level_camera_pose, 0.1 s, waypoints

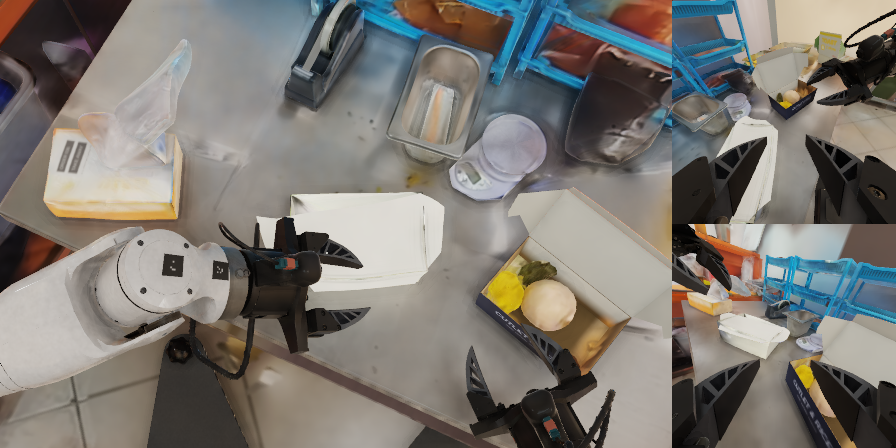R 200 897 157, -31 33 89, 90 -20 38, 65. L 23 843 216, 80 58 13, 13 3 -99, 59. Camera 1028, 0 94 33, 100 0 0
R550724289469533589590480538065 L506711304580558513513503401059

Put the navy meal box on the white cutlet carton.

R565730278485533593595479523064 L525727304577564494483512402054
